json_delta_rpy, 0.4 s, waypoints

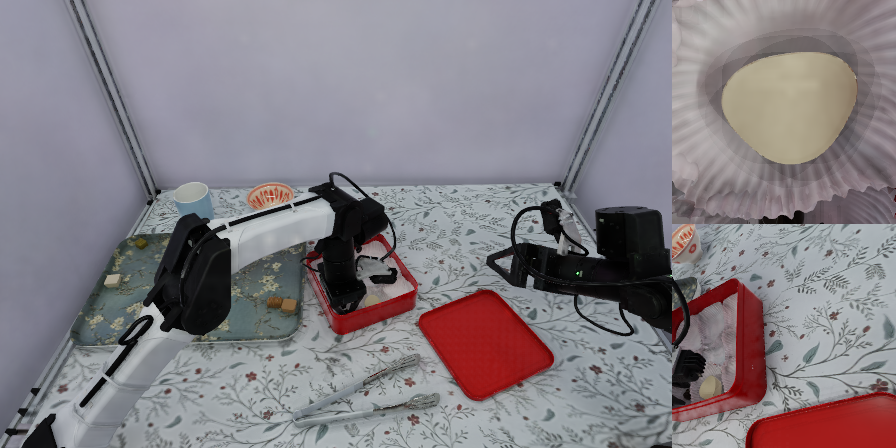R 315 -259 160, 67 53 -52, 29 -83 -48, 92. L 321 29 26, -10 -7 -99, -93 -34 12, 28. Camera -160 14 667, 75 4 -66, 3 -100 -3

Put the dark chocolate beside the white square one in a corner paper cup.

{"right": {"position": {"x": 0.0, "y": 0.1, "z": 0.0}, "rotation": {"roll": 0.0, "pitch": -0.1, "yaw": 0.1}}, "left": {"position": {"x": 6.4, "y": 0.9, "z": 81.8}, "rotation": {"roll": -7.1, "pitch": -6.6, "yaw": 2.1}, "grip": 0.30}}
